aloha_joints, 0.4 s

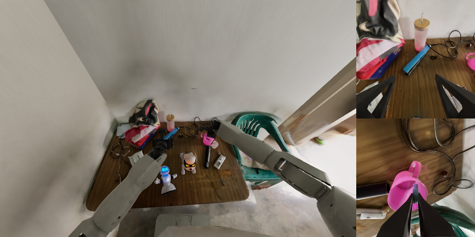R joints -44 -36 64 70 12 -45 49, 682 -225 100, 27 -2 -96, 91 -31 26, 11. L joints 3 30 -31 -110 52 36 -45, 569 153 206, 79 0 -61, -1 -100 -1, 88. Torso joints -205. Base. Camera 158 58 865, 69 -1 -73, 0 -100 1
[0.051, 0.517, -0.535, -1.920, 0.911, 0.620, -0.788, 0.98, -0.767, -0.623, 1.118, 1.221, 0.209, -0.780, 0.851, 0.13, -0.205, 0.000, 0.000, 0.000]

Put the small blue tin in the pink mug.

[0.051, 0.517, -0.535, -1.920, 0.911, 0.620, -0.788, 1.00, -0.740, -0.592, 1.080, 1.177, 0.255, -0.753, 0.858, 0.00, -0.205, 0.000, 0.000, -0.001]
